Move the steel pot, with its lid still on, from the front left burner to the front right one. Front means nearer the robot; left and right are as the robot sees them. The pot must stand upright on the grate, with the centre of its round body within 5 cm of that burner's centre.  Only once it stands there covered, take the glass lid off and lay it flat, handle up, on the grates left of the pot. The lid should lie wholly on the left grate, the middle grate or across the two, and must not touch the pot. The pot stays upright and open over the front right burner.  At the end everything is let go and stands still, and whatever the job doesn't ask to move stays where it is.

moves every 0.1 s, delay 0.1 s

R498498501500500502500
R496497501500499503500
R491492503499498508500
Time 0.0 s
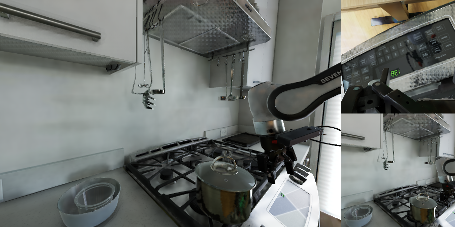C505 R605567363523596487406519473088e659457284

R487488504498497512500
R481481507497495518500
R476475508497494523500
R472470509497493526500
R470468509498493528500
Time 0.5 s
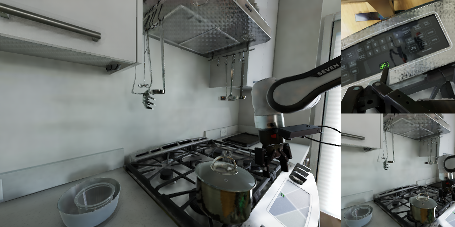C505 R598562365504599484405499469088e661457283

R469467509498492529500
R468467508498492529500
R468467509498492529500
R468468509497492529500
R469469510498492528500
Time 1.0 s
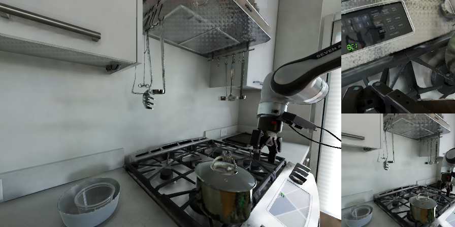C505 R588552369472594479414466462088e666457283

R470470510498492527500
R472473510498493524500
R475477509498494521500
R480483507498495516500
R484487505499495511500
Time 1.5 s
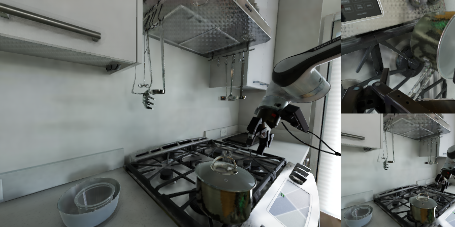C505 R580543372448582475430443458088e668457285

R489491503499496507500
R491493501499497505500
R493494501499498504500
R495495500499498503500
R496495501499498503500
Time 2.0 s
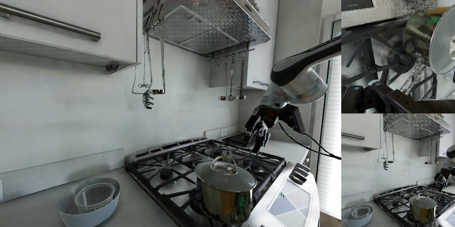C505 R578542372445580474433440457088e668457287

R496495500499498502500
R496496501
R497497501
R498499500
hold
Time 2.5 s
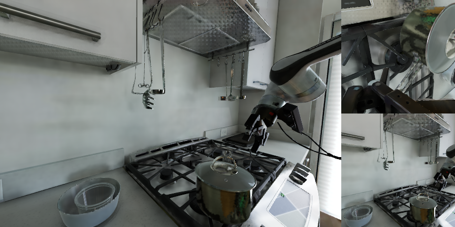C505 R577541373444578473435438456088e668457288

hold
hold
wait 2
R499501500499500502500
R498502500498500504500
R494507501496501508492
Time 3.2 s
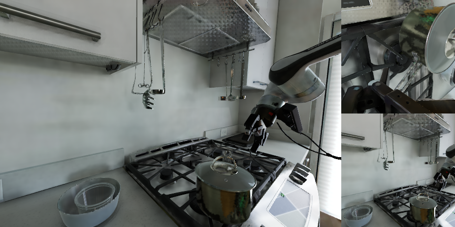C505 R576541372443577472436437456088e667457289

R491512501494501511492
R487519501491501515490
R485524500488501518495
R483527501487501521491
R482529502486501522500
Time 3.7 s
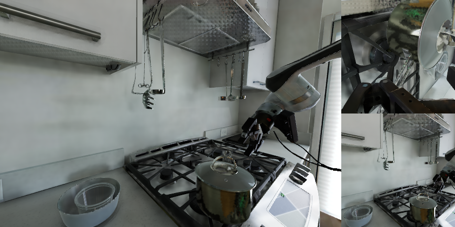C505 R571544373428560465450421465075e664457297

R480529502487501522482
R479528502487501522485
R485521501491500515488
R484517501492500513488
R484511501494500511489
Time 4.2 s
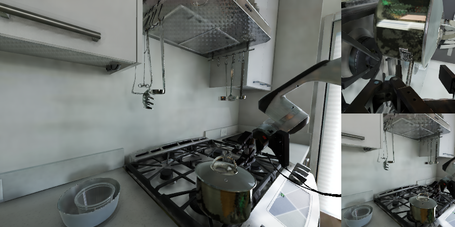C505 R564553374416534458472406479056e656458311

R483508501494500511489
R488507501496499507500
R489508501496499506500
R490506501497499505500
R490505500497500505500
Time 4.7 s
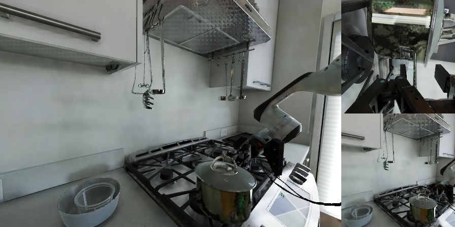C505 R559555374413522457483403484045e651461318

R490506499497500504500
R492505498497500503500
R493505498497499503500
R492504498497499503500
R494504498
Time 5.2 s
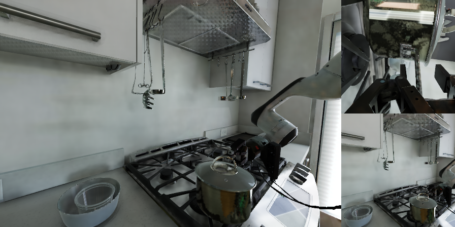C505 R556556374412516456489402486045e649462322

R496504498
R497503498
R498502498
R498501497
R499501497
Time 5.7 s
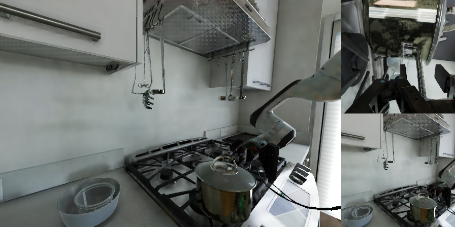C505 R556556374412515456490401487045e647463323

R499501498
R500501498
hold
hold
hold
